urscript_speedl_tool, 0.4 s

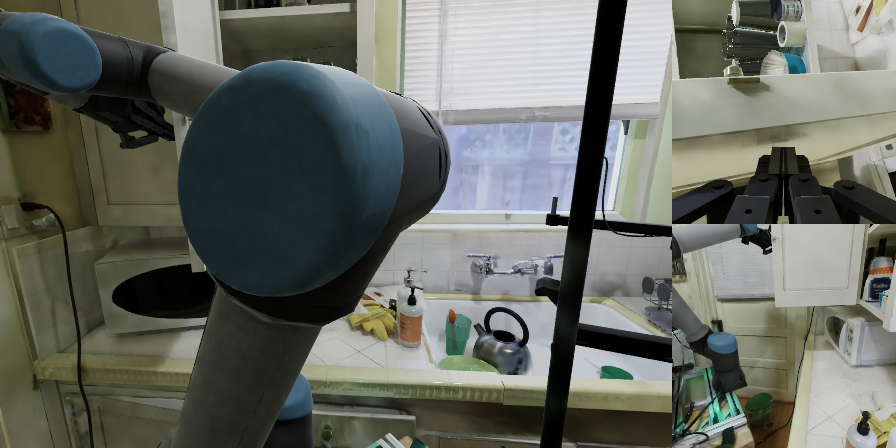R -317 -36 663, 38 39 84, -17 92 -36, 1. Camera 573, 0 22 98, 100 2 0

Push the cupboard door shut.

speedl(in_tool([0.035, -0.019, 0.042, -0.01, 0.04, 0.00]), a=5)
rq_move(254)
